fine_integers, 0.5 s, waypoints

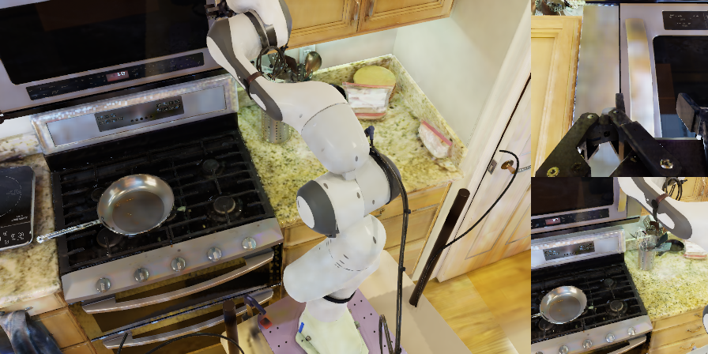R 593 -40 785, 73 -15 -67, 21 98 1, 58. Camera -499 485 1556, 56 -33 -76, -51 -86 0
59252,-4022,78502,2436,22935,-1007,5808

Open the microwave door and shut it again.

66462,-5545,71661,2412,22963,-1039,5875
